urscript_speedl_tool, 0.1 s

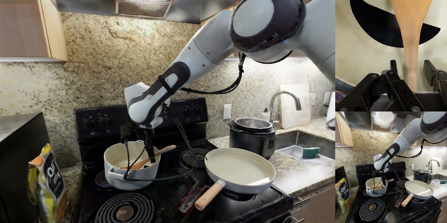R -81 395 669, 17 98 6, -22 -2 98, 44. Camera 464, -1 26 97, 100 3 0

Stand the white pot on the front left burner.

speedl(in_tool([-0.002, -0.003, -0.028, 0.00, 0.00, 0.00]), a=5)
rq_move(127)
